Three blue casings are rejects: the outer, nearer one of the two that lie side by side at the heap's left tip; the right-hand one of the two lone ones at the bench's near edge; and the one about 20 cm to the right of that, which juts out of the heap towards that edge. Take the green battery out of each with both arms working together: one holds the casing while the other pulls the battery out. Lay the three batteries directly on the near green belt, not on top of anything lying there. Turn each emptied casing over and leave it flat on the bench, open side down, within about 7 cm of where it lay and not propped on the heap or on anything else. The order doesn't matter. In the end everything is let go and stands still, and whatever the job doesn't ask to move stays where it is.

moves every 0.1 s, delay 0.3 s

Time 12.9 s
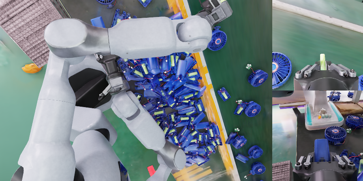C619 R489683227479557579597499526042e555633091 L610684249566570526558474423014e469626224

R499511497e503496502 L500507501
R501506498499499500514 L501504499500500500514
R501504498499499500513 L500502499500500500514e501496503
R500502498500500500511 L501501499500500500512e501495503
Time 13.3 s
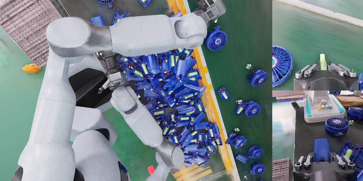C619 R489688226478557579596500526042e554634092 L609688250566571526558474423014e470625225

R500502498 L500499502
R499503498
R499503497
R500502498
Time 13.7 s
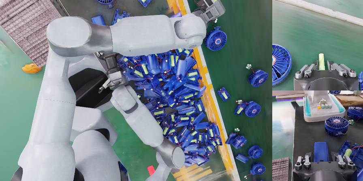C619 R489688227479558579597500526054e555633092 L609689250566571526558475423027e470624226

hold
hold
hold
hold
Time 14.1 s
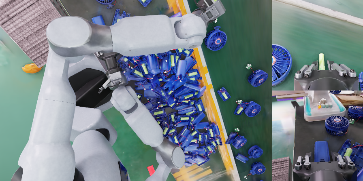C619 R489689226478558579596500526054e555633092 L609688250566571526558475423027e470624226

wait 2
R500494500 L500496500
R500489500 L500491500
R502476499500499500500 L501480498
R504467498500499499500 L501472497
R511460490504488495500 L499464488493499494500e487490510
R515458480506477491500 L496461480486497488500e476492510
R528464472507473486500e551430486 L489464472482496485500
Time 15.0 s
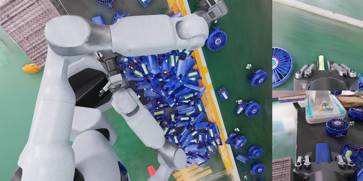C619 R489681225478559578596500528054e560627091 L609682250565571526559475423027e467623227

R524466467507470485500e543429485 L486468461479497483500
R528475462506470483500 L481472457480499482500
R528477462506471482500 L477473456481500482500
R527483461505472482490 L473477456482501483533
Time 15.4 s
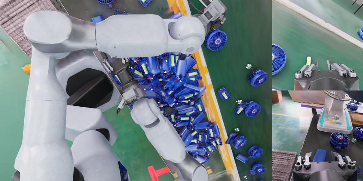C619 R497664211454557568572479566054e576603085 L605665237580559511552440439027e453621229

R526485460504472481490e510460483 L473477456483502484533e453505488
R526490459503472481493e507467484 L471479457484503485522e455504486
R523490461503473481500 L469478458484503485507
R523495460502473480500 L467480460485504487500
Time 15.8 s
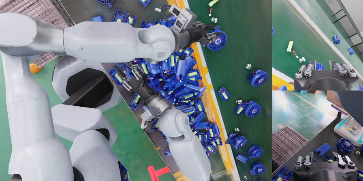C619 R506658195445566552535462586046e584583080 L597656222592540499535418456054e437622227

R521498457501472480500 L467481460486505487500
R521502458500473480500e500479493 L466480462487506488500
R519505458500473480500e500485494 L465482462488507489500
R514508459499473480500 L464481463489508490500e470493486
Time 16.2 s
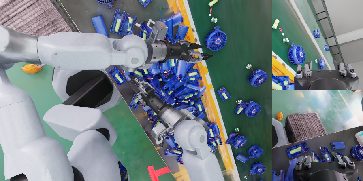C619 R515656177448580531485456588044e585570076 L584645205598517487513404475060e420621223

R513512457497473480500 L463482463488509491500e472494485
R510519457494472480500 L464479466488509491500
R510524457493472480500e498500517 L463480466488511492500
R506527463493475483500e498510519 L466482471489511493500
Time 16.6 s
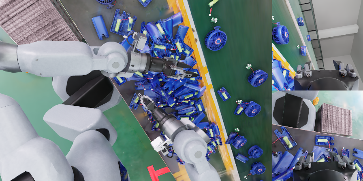C619 R523660159467594511439470574044e584562076 L570636189596498474495401491060e409616219

R500530469493479487500 L469485476490511495500
R499530478495486492500 L476489481492510496500
R498528484497493497500 L482491486493509497500e497496500
R498520492 L490496493495506499500
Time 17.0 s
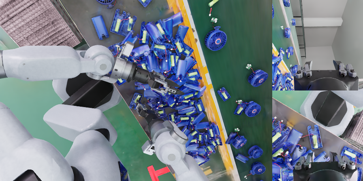C619 R528671144493600494412496548044e583562082 L556628177590482460484402509060e402612218

R497513497 L496499499497503500500
R499507501
R498503501
R498501501
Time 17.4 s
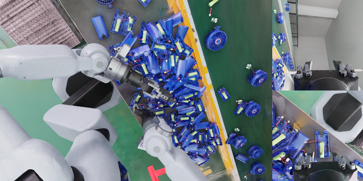C619 R528679139496599491409500542044e583566086 L551625173585477453483403518060e401610218

R498501501
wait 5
R500503500500500500476
R500506500500501500476
R499505500500501500484
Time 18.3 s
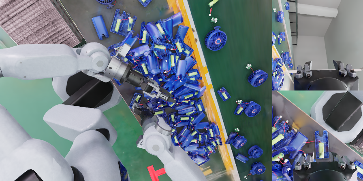C619 R527680139496599491409500542044e583567087 L551625173585476453483403519060e401610218

R499505500
R499507500e501512496
R500506500e502512495
R500505500
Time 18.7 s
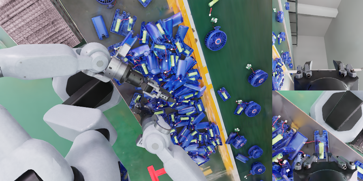C619 R527682140496599491410500543021e583569087 L551625173585476453483403519060e401610218

R501505500
R501505499
R500506500
R500507500
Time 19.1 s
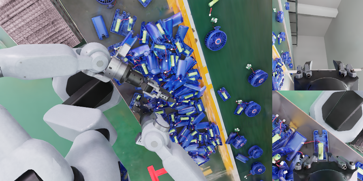C619 R527685140496599491410500543021e583572087 L551625173585476453483403519060e401610218

R500505500e501508496
R500504500e501508495
R501504500
R501504499
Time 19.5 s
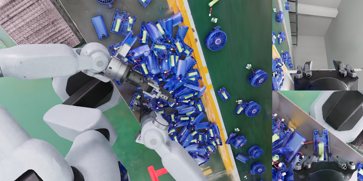C619 R527687140496599491410500543021e583574087 L551625173585476453483403519060e401610218

R501504499
R501504499
R501504500
R500505500
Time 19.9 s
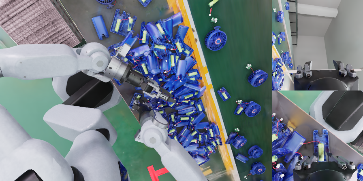C619 R527689140496599491409500543021e583576086 L551625173585476453483403519060e401610218

R500505500
R500500500
hold
hold
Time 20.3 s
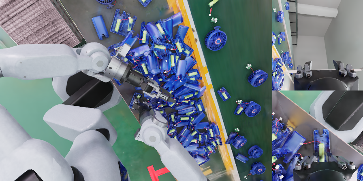C619 R527690140496600491410500543021e583577086 L551625173585476453483403519060e401610218

hold
R500499500500500500479
R500498500500500500479
R501498500500500500486
R501498500500500500486
R500499500500500500486
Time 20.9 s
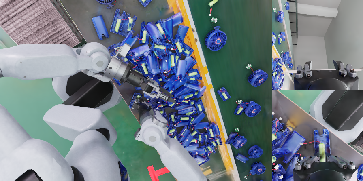C619 R527690140495599491410500543014e583577086 L551625173585476453483403519060e401610218

hold
R499497494
R496495489
R496488486
R495483486
R502467496505503502490
R508454505510506505490
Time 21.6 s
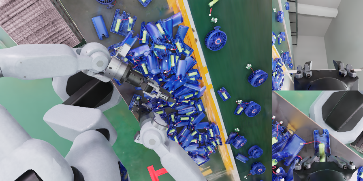C619 R526688136495599491410500543014e584575082 L551625173585476453483403519060e401610218

R519450516519512510490
R525452521525516514490
R531455522527517515490
R531456523527516515490
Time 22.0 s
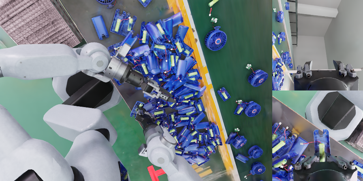C619 R529672138486599507415485550014e584569063 L551625173585476453483403519060e401610218

R533457522527516517490
R535456523527515517490e468521438
R539454523526515518490
R538451525526514519490
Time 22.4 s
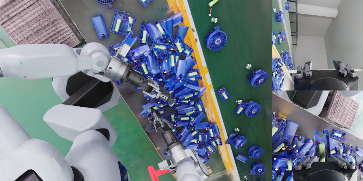C619 R541652148471581550436444553014e577571028 L551625173585476453483403519060e401610218

R535457522523512517490
R530462519520510515490
R521472516516507513490
R515481514512506511490
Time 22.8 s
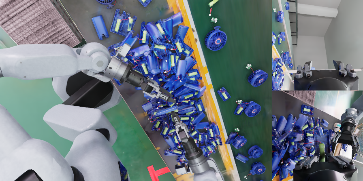C619 R555632159466547581465413535014e568578012 L551625173585476453483403519060e401610218

R507491510507504508490
R502497507504502504490
R500500504502501502490
hold
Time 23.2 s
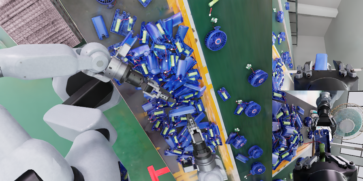C619 R561623165467525591482404520014e567581011 L551625173585476453483403519060e401610218

hold
hold
hold
L505498493500501496500
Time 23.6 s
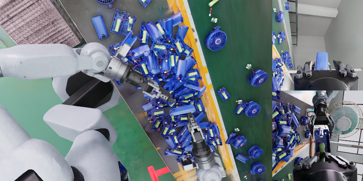C619 R561623166468523592483403519014e567582012 L551625173585476453483403519060e402612217

L510496486500501493500
L515495482499501493500
L518493480499500495500
L517494484e515517498
L514494487e513509502
L509496491
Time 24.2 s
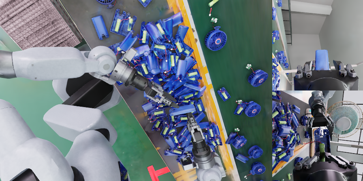C619 R561623166468523592483403519014e567582012 L556623166582469452475405519060e406620214

L506496494
L503498498500500500460
L501498499500500500460
L500499499500500500460
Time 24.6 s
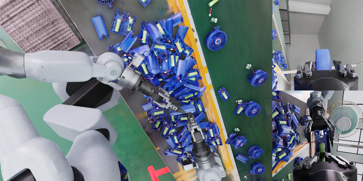C619 R561623166468523592483403519014e567582012 L560622162582468452475405519054e410624214

L500500499500500500460
L500500499500500500460
L500499499500500500460
hold
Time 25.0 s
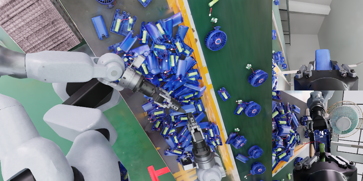C619 R561623166468523592483403519014e567582012 L560622162582468452475405519042e410624214

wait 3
R500499498
R501499496
R502498491
R504497487
R510498479 L497506503
R515499474 L494511504501500500490e499494505
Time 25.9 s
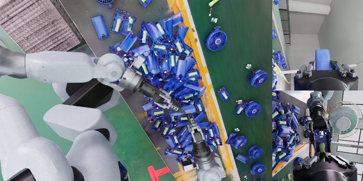C619 R561622164467523592484403518014e566581010 L560621162582469452475405519042e410624214

R531514488494505509490 L490520493511505499490e504489513
R541527504488509518490 L487524482520510497490
R545536515483511520490 L486524477525514495490
R548537519480512520490 L485525473528515494490
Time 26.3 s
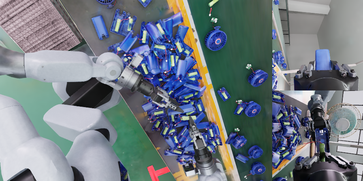C619 R567623157468524592490403522014e565580008 L557625160580471448474404514042e411622216

R550537523477513518490 L485524474528515493490
R554538524475515517490 L483522473527516492490
R554535525474516513490e524502551 L483521475527516490490e519486520
R556536524471517511490e522504557 L483520476527516490490e520485520
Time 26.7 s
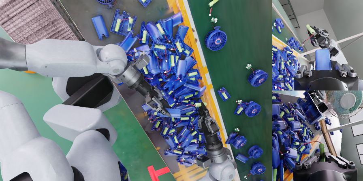C619 R585639165474541587526416547014e573580021 L550636149564490424465408482042e416618222

R553531526473520508490 L482521478528516489490
R554531524473521505490 L482520479528516488490
R550533520473522502490 L482520481527515488490
R551535518473524500490 L483521482526514487490
